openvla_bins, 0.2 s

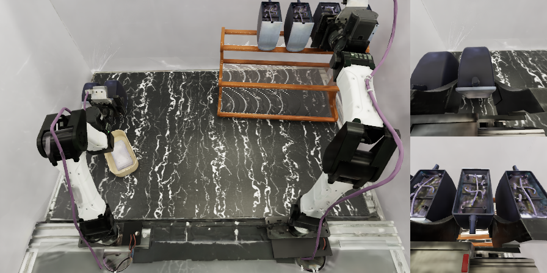R 391 -330 774, 9 -74 67, 100 6 -7, 61. L -380 -158 998, -1 -86 51, 100 -2 -2, 61. Camera 849, -2 -51 -86

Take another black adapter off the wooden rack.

127 132 119 128 127 128 110 128 134 137 123 129 127 203
